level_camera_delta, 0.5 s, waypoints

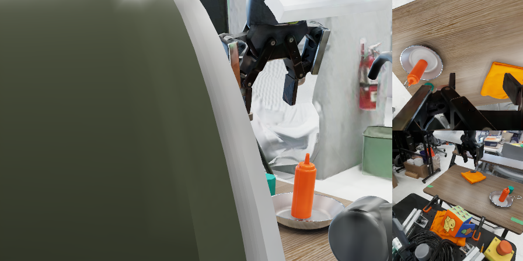R 91 134 733, -4 95 31, -91 10 -40, 62. Camera 370, 0 23 97, 100 0 0

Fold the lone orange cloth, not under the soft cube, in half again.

R417603586503513509491
